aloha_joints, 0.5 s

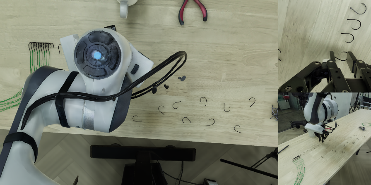R joints 21 50 -17 -100 23 148 66, 647 58 37, 1 1 -100, 97 25 1, 28. Camera 645 -10 751, -15 2 -99, 1 -100 -2
[0.367, 0.864, -0.289, -1.750, 0.398, 2.578, 1.158, 0.32]

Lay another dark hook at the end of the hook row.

[0.378, 0.936, -0.304, -1.675, 0.425, 2.548, 1.269, 0.00]
